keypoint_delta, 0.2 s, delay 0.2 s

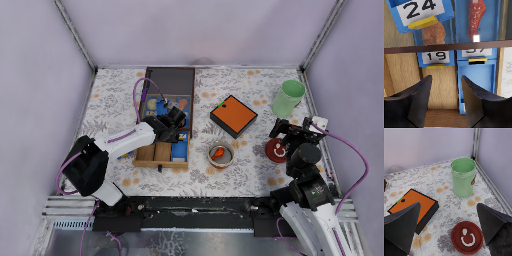R 321 675 395, 23 3 97, 97 10 -24, 87. L -121 876 456, -2 83 55, 99 10 -12, 46. Camera 966, -2 87 49, 100 2 0

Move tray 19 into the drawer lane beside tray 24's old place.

R500500500500500500500500500 L483503503504494506512504499
